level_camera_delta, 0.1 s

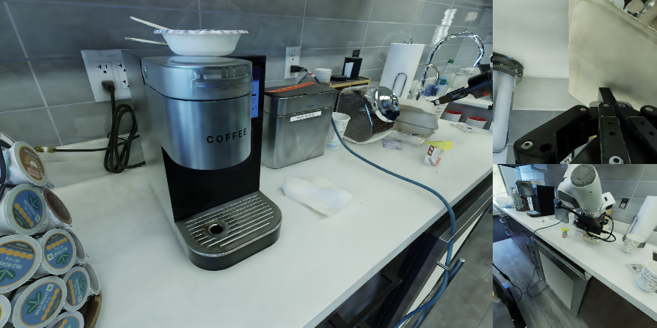R 700 228 887, -50 60 62, -78 1 -63, 0. Camera 367, 1 49 87, 100 -1 0

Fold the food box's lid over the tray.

R499503491498505500501
